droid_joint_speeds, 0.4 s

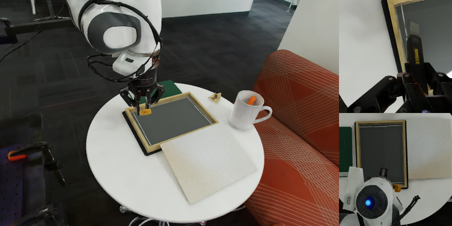R joints 21 18 -10 -136 5 153 104, 501 87 96, -1 0 -100, 99 -15 -1, 25. Camera 326 -390 551, 37 64 -67, 90 -43 9

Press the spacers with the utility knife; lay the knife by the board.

[0.00, 0.00, 0.00, -0.01, 0.00, 0.01, 0.01, 0.99]
